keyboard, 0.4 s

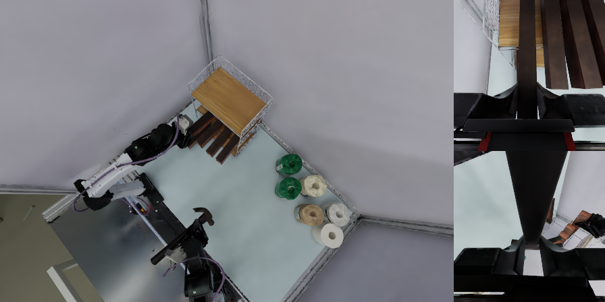R -123 879 -98, -36 74 57, -40 -67 63, 29. L -166 843 294, 59 54 60, 71 0 -70, 33. Camera 1124, 0 97 24, 100 0 0

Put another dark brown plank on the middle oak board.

R> x29 L> d29 f2 w23 k1 j1 x33
